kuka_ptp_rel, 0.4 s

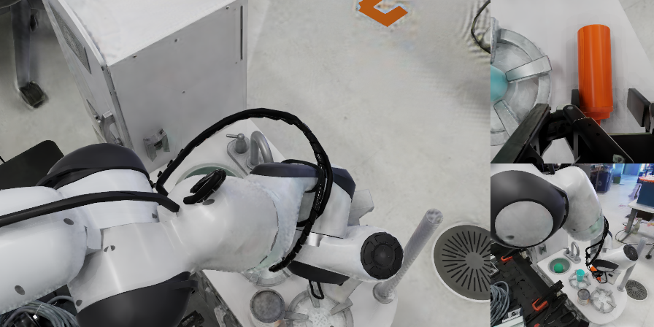R joints -16 87 7 -61 32 147 68, 684 -63 26, 16 40 -90, 93 -37 0, 54. Camera 290 -349 1124, 29 43 -86, 83 -56 0

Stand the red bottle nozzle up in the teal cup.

PTP_REL {A1 -3.51, A2 2.53, A3 2.97, A4 2.71, A5 0.52, A6 -2.88, A7 -3.73}
GRIP(54.4)
